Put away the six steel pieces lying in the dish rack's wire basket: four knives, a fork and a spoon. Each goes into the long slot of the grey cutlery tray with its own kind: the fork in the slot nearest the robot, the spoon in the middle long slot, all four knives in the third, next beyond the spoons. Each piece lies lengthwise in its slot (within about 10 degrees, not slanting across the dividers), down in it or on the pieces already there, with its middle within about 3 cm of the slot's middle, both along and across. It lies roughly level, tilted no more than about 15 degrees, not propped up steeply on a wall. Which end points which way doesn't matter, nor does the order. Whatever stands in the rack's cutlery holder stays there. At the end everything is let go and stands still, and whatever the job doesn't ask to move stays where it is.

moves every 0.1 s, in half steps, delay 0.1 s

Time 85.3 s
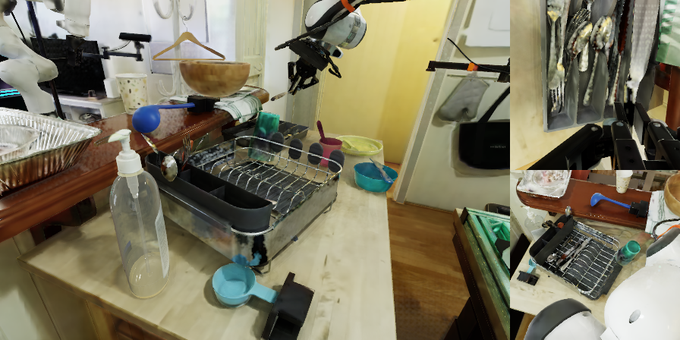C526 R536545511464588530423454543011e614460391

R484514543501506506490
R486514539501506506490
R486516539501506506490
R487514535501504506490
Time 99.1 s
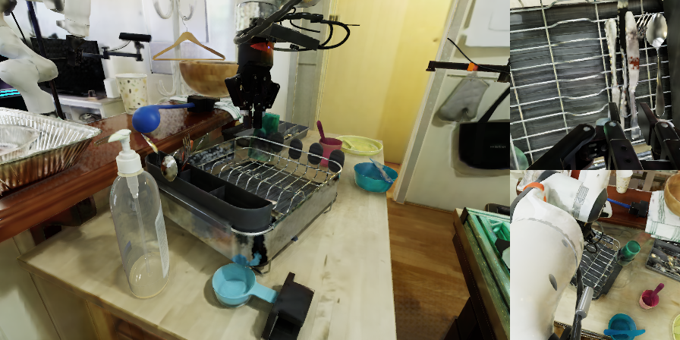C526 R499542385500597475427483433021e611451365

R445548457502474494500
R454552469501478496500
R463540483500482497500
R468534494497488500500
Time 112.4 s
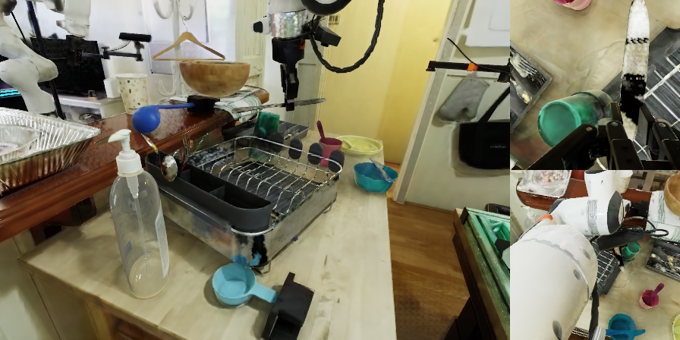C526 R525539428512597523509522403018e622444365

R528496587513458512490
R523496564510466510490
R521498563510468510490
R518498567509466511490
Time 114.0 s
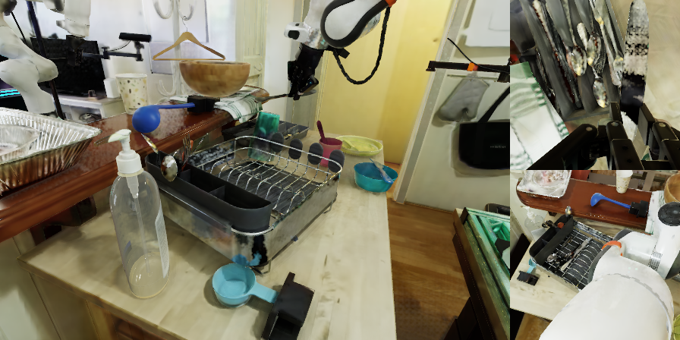C526 R534542478482592535553539425018e626447376

R487508592508468513490
R488506578506474512490
R489506583509474511490
R486506587509472511490
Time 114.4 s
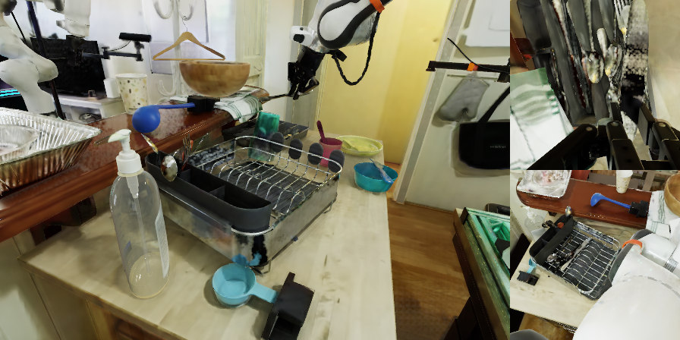C526 R535544490475591534560542432018e624450383

R486506594509470514490
R487504582509474511490
R485512585509476511490
R478520588509476511490
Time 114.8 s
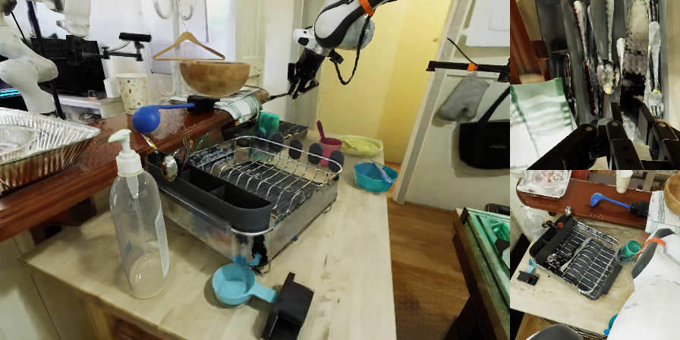C526 R535546500468589532566545439018e624454390

R471526593508474513490
R476522574507480510490
R469534569506484509490
R459546562506486509490
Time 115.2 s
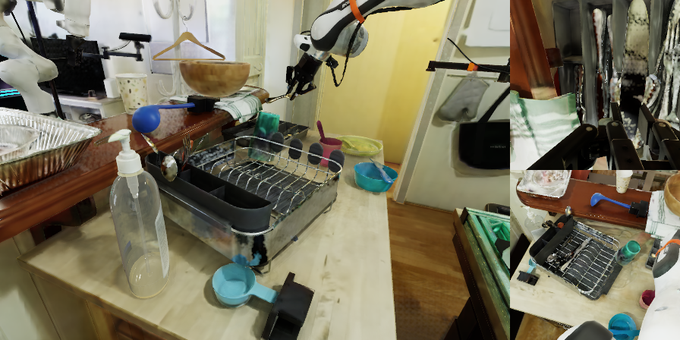C526 R534550512462587531569549447018e623462400

R450552558504486508490
R445562554505490506490
R442570552504492505490
R444566546504494505490
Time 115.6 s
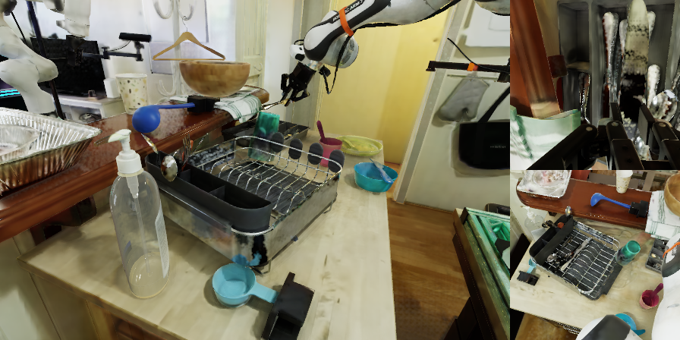C526 R529559519459586529570550450018e620472407

R441568543505494504490
R438570541506494502490
R442564539506494502490
R446564537507494500490
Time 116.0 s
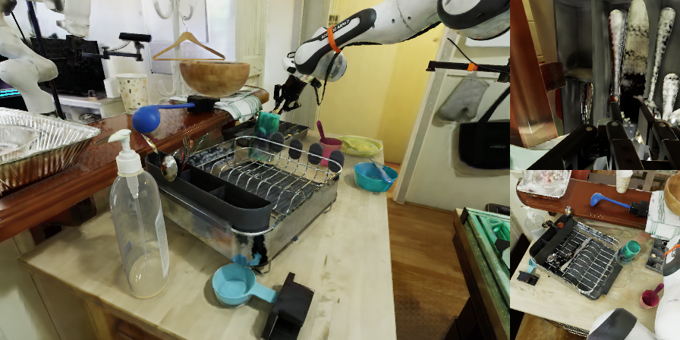C526 R523569523457586528569551449018e616482412

R454558536508496499490
R459550532507496498490
R468536526507496498490
R473528523507496498490
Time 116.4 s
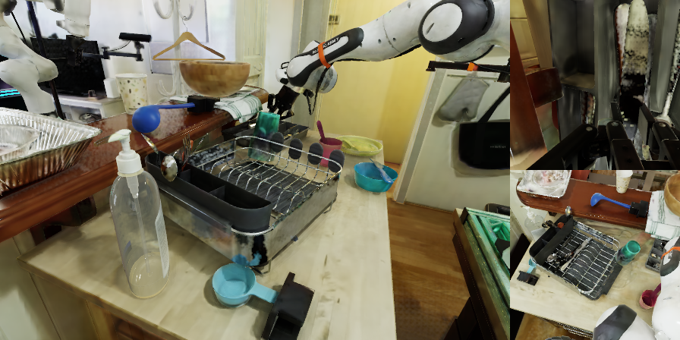C526 R518578526456586528569552450018e612493415

R477522518507496498490
R479520515508496496490
R482518511508496496490
R483516510508496496490
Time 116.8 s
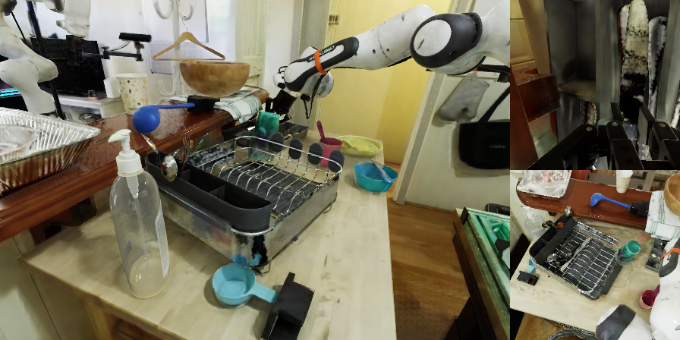C526 R516583528456585528569552450018e611501416

R484516508508498496490
R485516507506498495490
R485516507506498495490
R486512505505498496490
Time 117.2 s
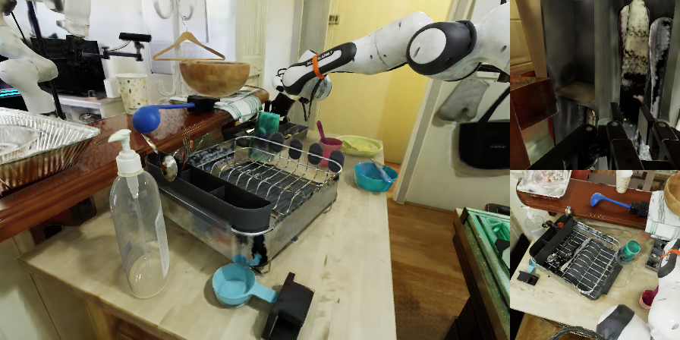C526 R515585529456585528569552450018e610504417

R488506503507498498490
R489502502507498498490
R489500502505498496490
R490498500505498496490
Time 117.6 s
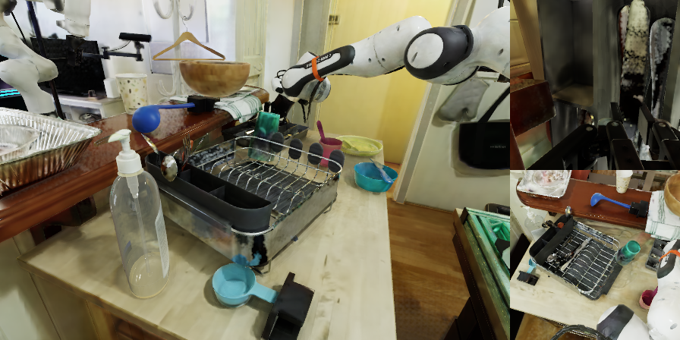C526 R515586530456585528569552450018e609506417

R490500500505498496490
R491500498505498496490
R493500500
hold
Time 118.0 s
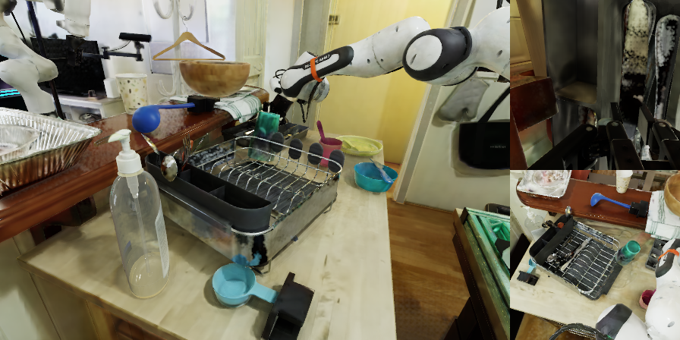C526 R514586529457585529571552452018e609506416

R502500504
R504500505
R505500504
hold
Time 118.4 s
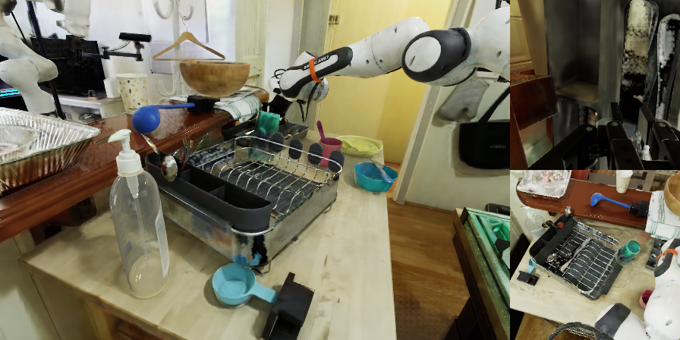C526 R514586529457585530571552452018e608507416

hold
hold
R500500500502500501514
R500500500502500501508
R500500500500500500508
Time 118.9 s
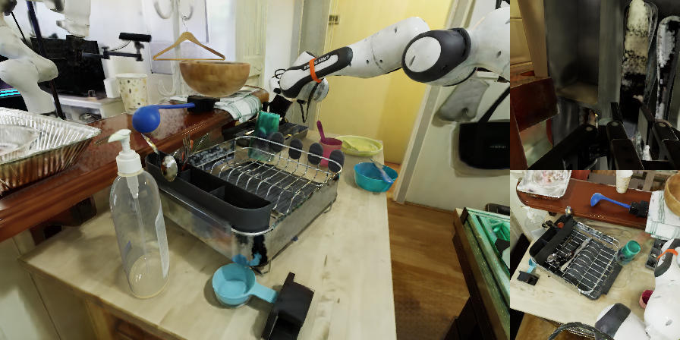C526 R514586530457585530571552453026e608507416

hold
hold
hold
hold
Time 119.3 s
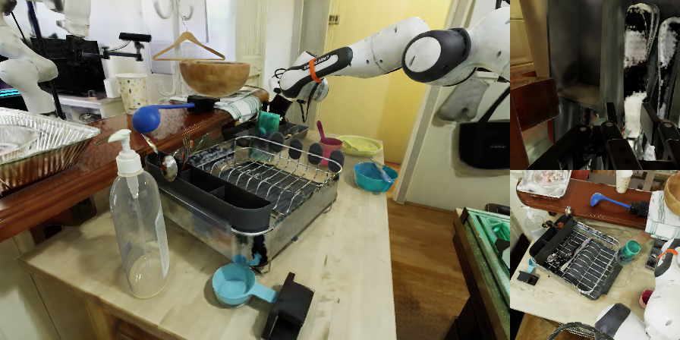C526 R514586530457585530571552453026e608507416

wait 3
R505480494
R513460489
R529426477
R546398464
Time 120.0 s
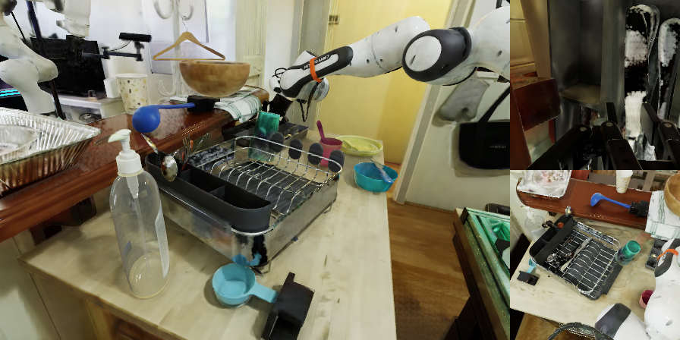C526 R514584530457585531571553453026e609504416

R563374447
R580362432
R590362415
R574404423
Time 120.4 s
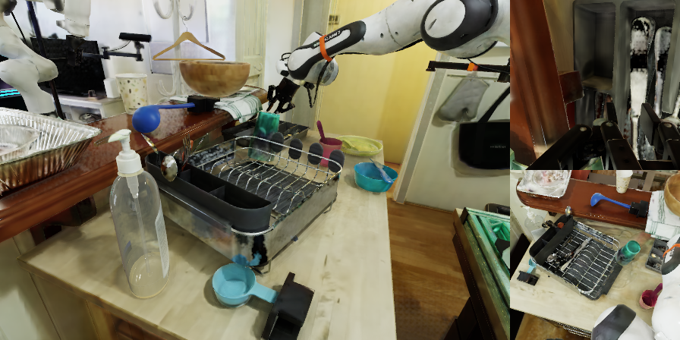C526 R521564527457584532569554452026e615486413

R576410417497500498500
R568422394495508496500
R562420372495516496500
R547434361494524495500
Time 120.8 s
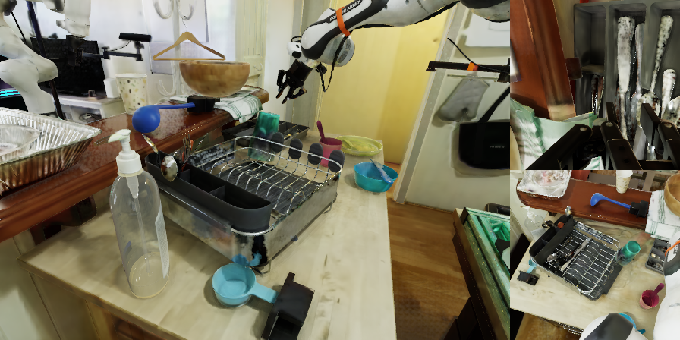C526 R528551517459585531569552450026e621468404

R539450362494528495500
R536466370495530494500
R534480403496524495500
R532486412498524496500
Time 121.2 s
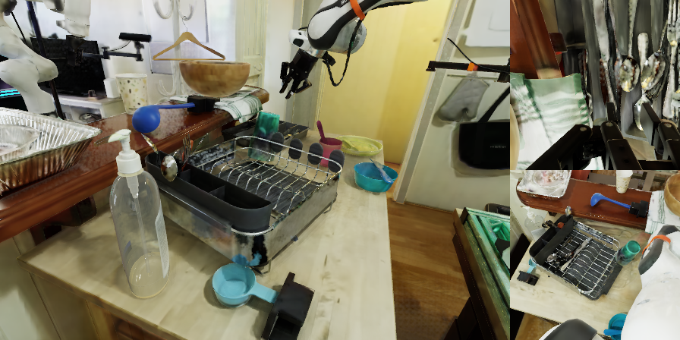C526 R529545499465588533564548440026e623456391

R530484415498526496500
R526482407498530496500
R520482423498524496500
R519478417497524498500
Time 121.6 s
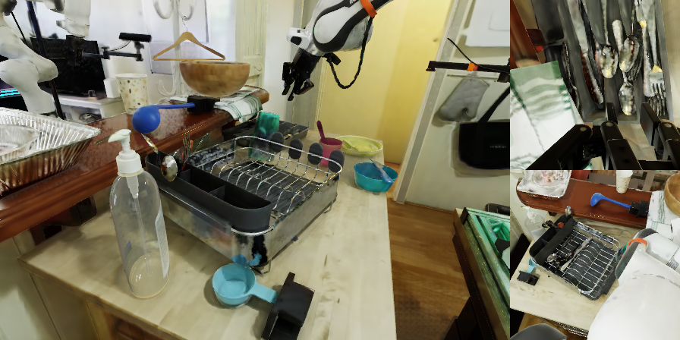C526 R530545489471589535558546433026e623451384

R520478415497526498500
R524478406495528496500
R524480421495524496500
R524480416492524497500
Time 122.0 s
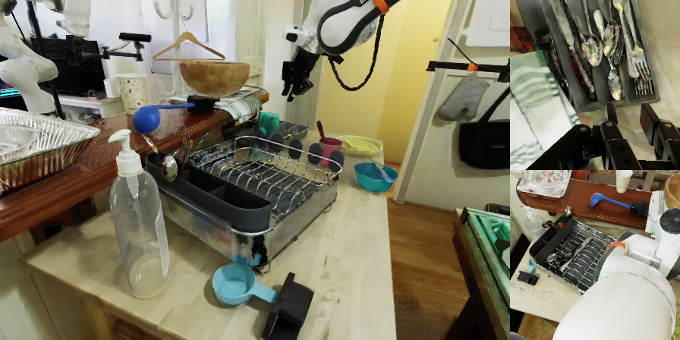C526 R528543475476590537549544425026e625447376

R524480413491526496500
R524480406491530496500
R521480424494524495500
R519480420494524495500
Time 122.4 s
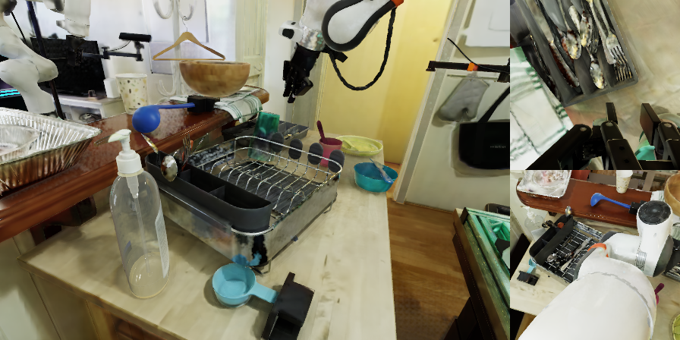C526 R528542465481591537541541419026e627444371

R519482417492528497500
R516484407491530496500
R516484425492524497500
R512486419492526497500
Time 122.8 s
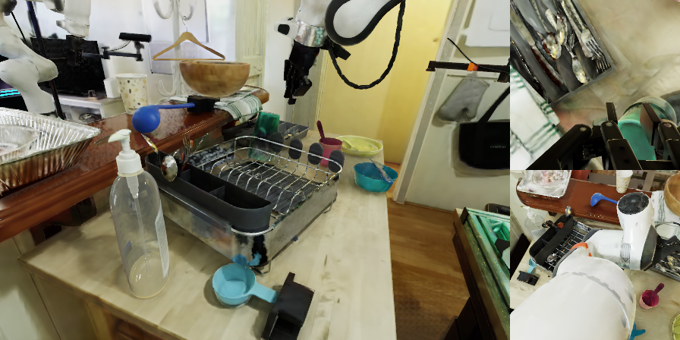C526 R527540451488593535530537412026e629442367

R509486417492528497500
R507488406491532496500
R507488423492526497500
R502488422491526498500
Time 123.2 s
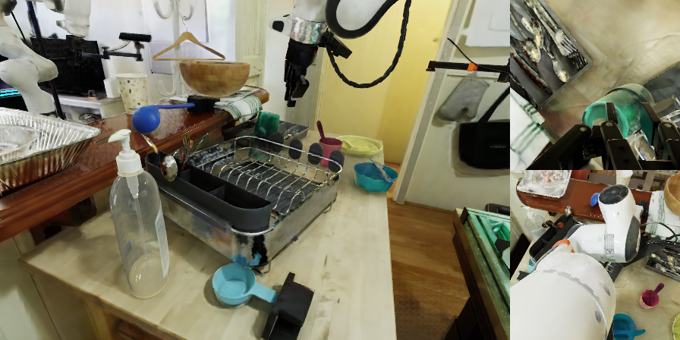C526 R526540440493594533519534408026e630441364

R501490421490530497500
R497490413490534497500
R497490433491526498500
R490490429488526499500
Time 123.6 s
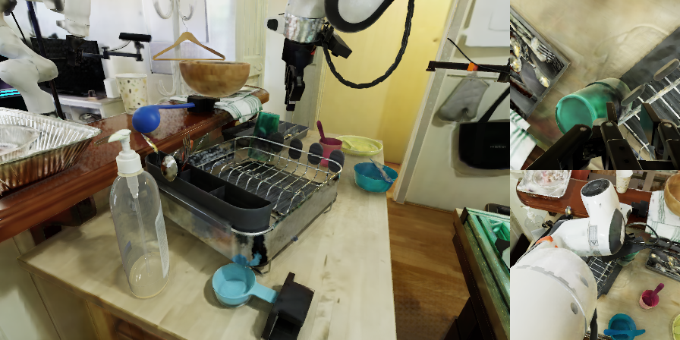C526 R524540427498595530505530405026e629441361

R488492425486530499500
R483494415483534500500
R474498407482536501500
R467502404480538503500
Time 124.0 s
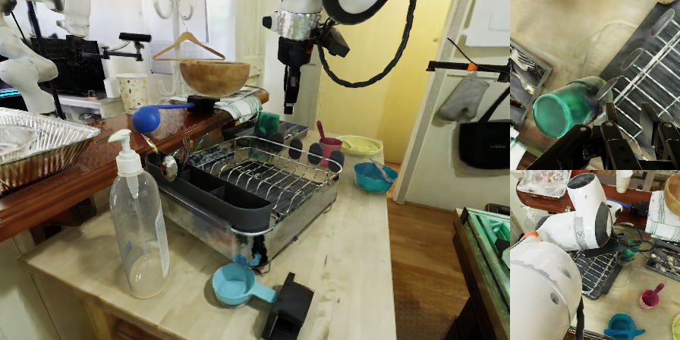C526 R522539417502596526490526404026e628441360

R466506411482536501500
R462510413479536502500
R461512412479538502500
R462512420479536502500
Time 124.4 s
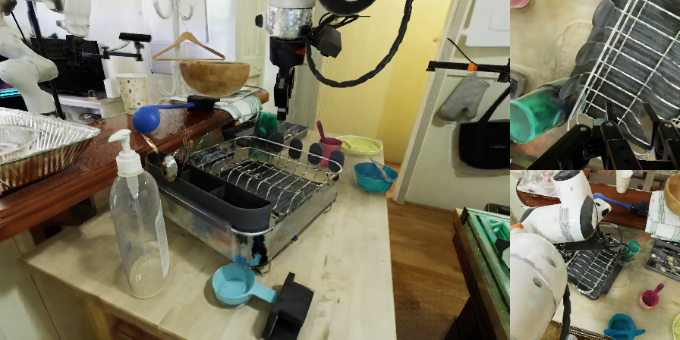C526 R517541405503598520475520405026e626442359

R461512417480536503500
R459512413480538503500
R463510418480536503500
R461514414480536503500
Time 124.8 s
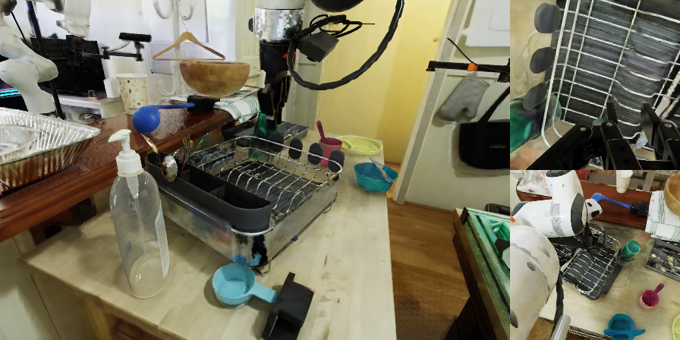C526 R511543392503599512456512411026e622444359

R459518413481536506500
R464520421482534504500
R465538430484530505500
R467550444485526507500
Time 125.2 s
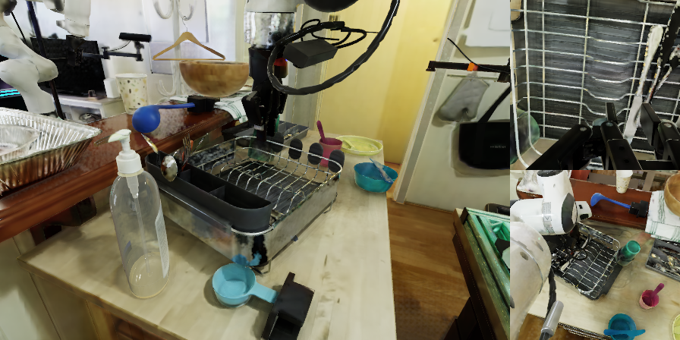C526 R507546382502600506443506418026e619445358

R470556453488522506500
R477548463489516505500
R487544473490510503500
R493536482492506504500
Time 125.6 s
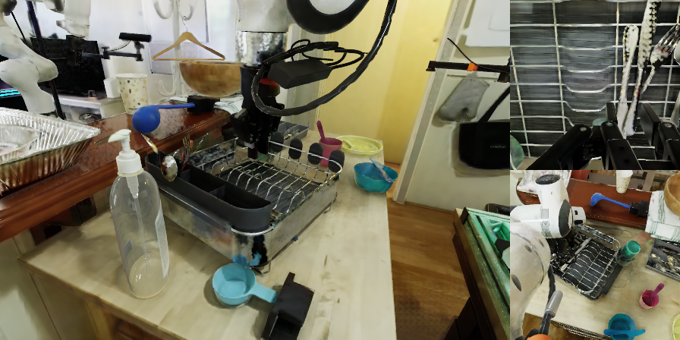C526 R503555376501600503435503424026e614447358

R497532488492504504500
R498528489493504502500
R498524489493504502500
R500520490493504502500
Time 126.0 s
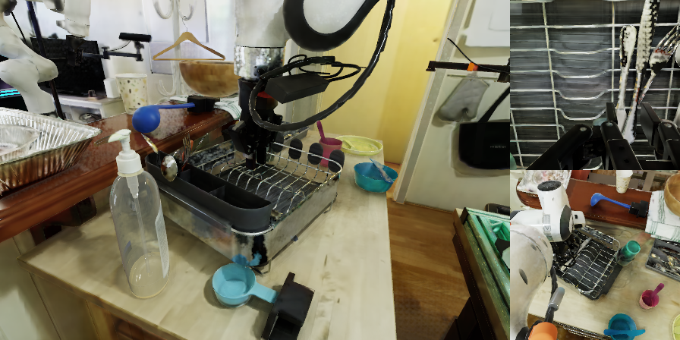C526 R503559376501600503434502425026e612448359

R500520490495502504500
R500520490495502504500
R499518492495502504500
R500512493493502502500
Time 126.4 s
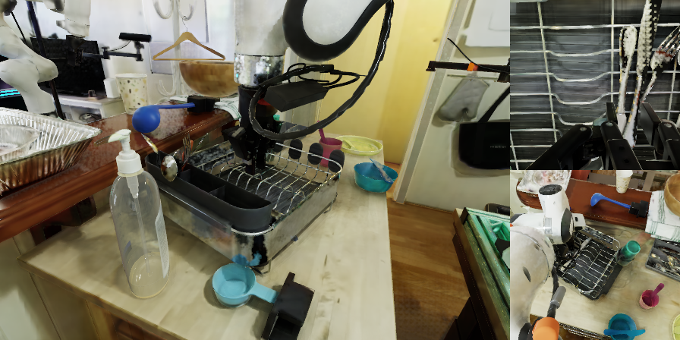C526 R503562375500600502434502424026e611449359

R500506493494502501500
R500502493494502501500
R499500494496502502500
R499500494495502504500
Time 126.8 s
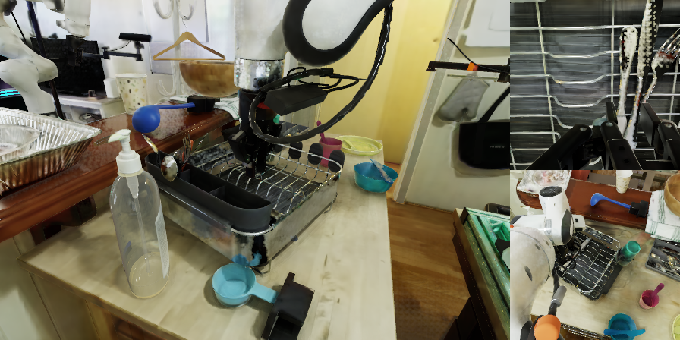C526 R503563375500600502434502425026e611449359

R499500494495502504500
R500500493
hold
hold
R503498500
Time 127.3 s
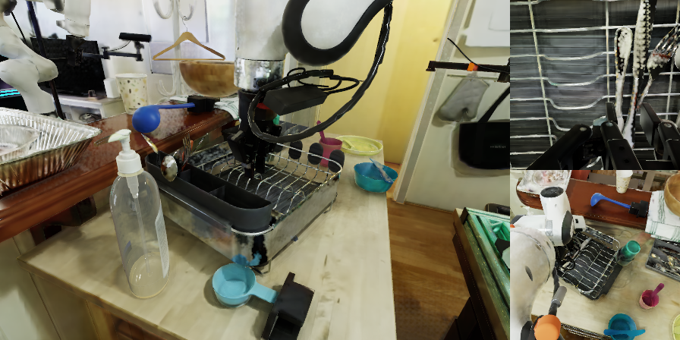C526 R502564375499600500433499426026e611449359

R503496500
R503496500
R503496500
R503496500
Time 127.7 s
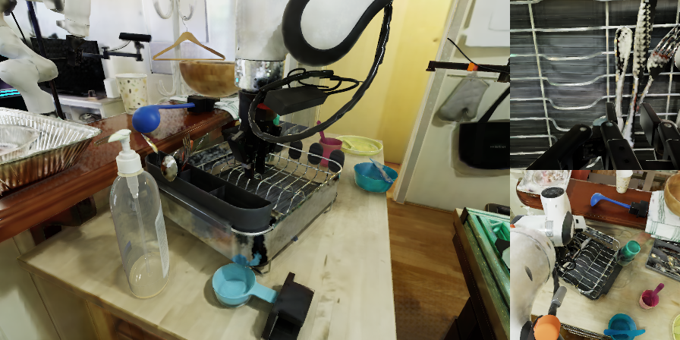C526 R502564375499600500434499425026e611449359

R503496500
hold
hold
hold
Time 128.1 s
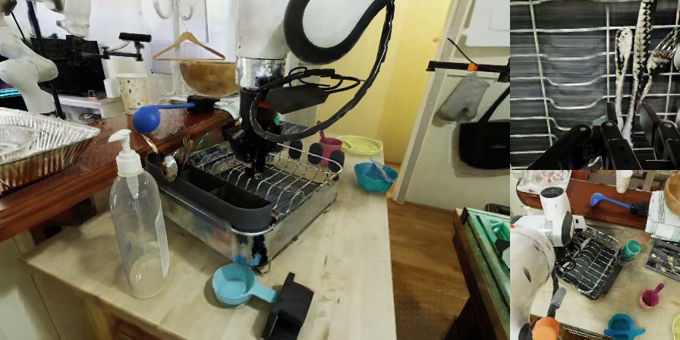C526 R503563374499600500434499425026e612449359

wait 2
R500526500500500497494
R500552500500500497494
R497550500
R493560502
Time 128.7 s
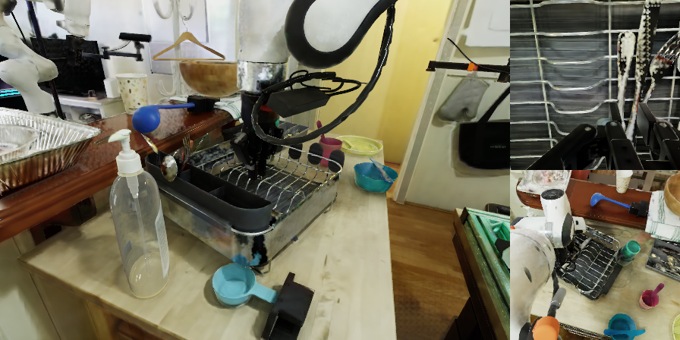C526 R504565374500600500434499425020e611449359

R490560503
R490548503
R490542503
R490534503
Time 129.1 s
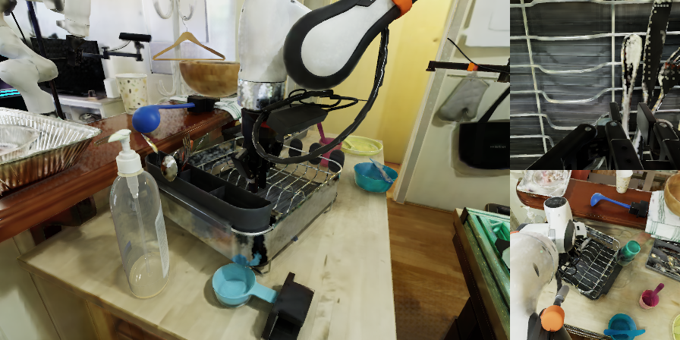C526 R504573374500600499434499425020e608451360

R490532503
R490532503
R490526503
R490526503
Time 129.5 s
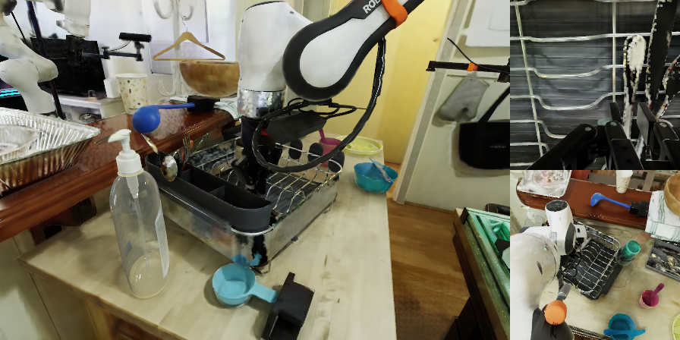C526 R504576374500600499434499425020e607452360

R490526503
R490526503
R490528503
R490530503
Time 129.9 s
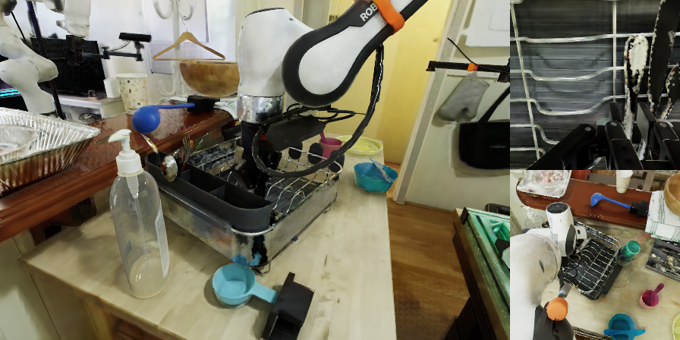C526 R504579374500600499434499425020e606453361

R490526503
R492522504
R492516504
R492516504
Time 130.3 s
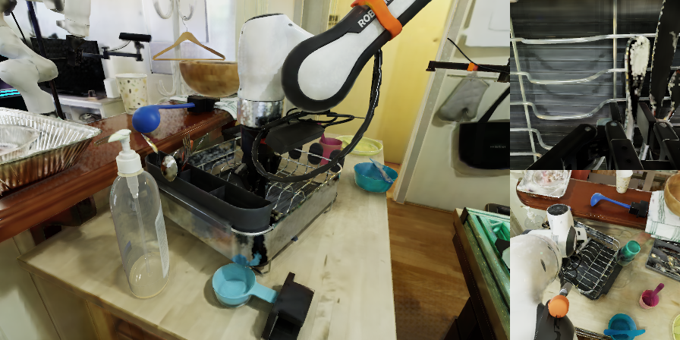C526 R504580374500600499434499425020e605453361

R492516504
R492516504
R492516504
R492516504
R492516504
R492502504
R492488504
R492480504
R490472503
R493478502
R496486502
R500494503
R500498503
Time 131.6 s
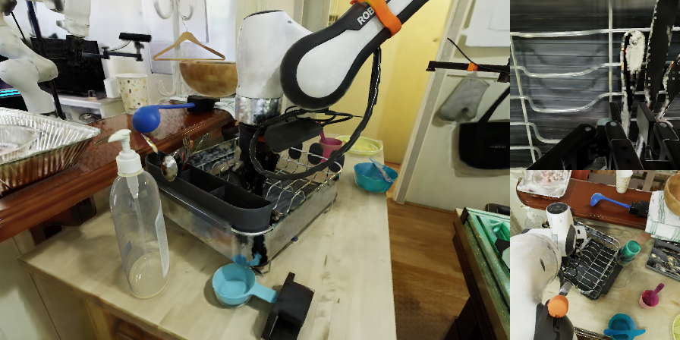C526 R502579374499600499434498425020e605453361

R500502503
R500508503
R500512503
R500514503
R498514503
R496512505
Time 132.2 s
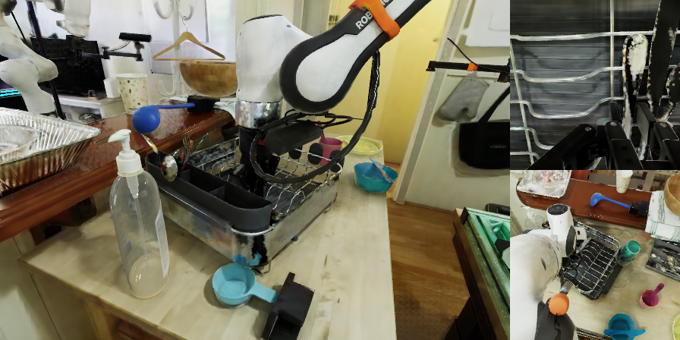C526 R503581374500600499434499425020e604454361

R495508504
R495504504
R496502502
R498502503
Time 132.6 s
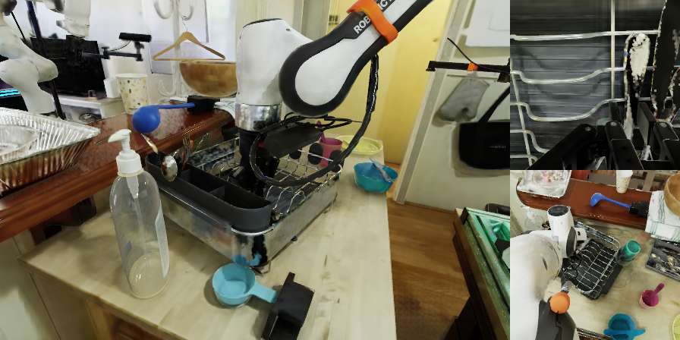C526 R503582374500600499434499425020e604454361

R498502503
R498502503
R498502503
hold
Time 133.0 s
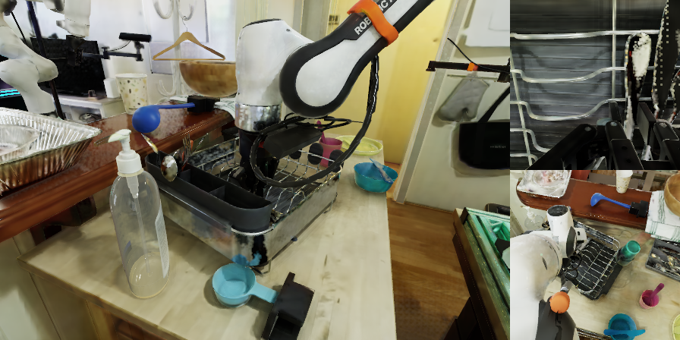C526 R503582374500600499434499424020e604454361

hold
hold
hold
hold
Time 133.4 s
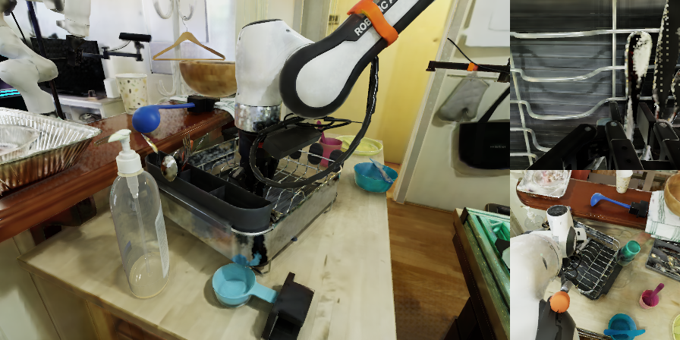C526 R502582374500600500434500425020e603455361

hold
hold
hold
hold
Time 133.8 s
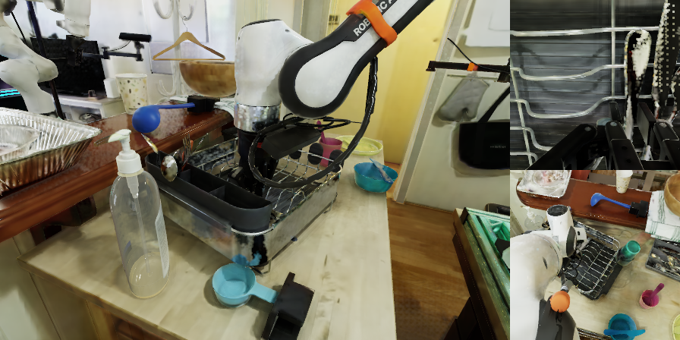C526 R502582375499600500434500425020e603455361

hold
hold
R503500500500500500481
R503500500500500500481
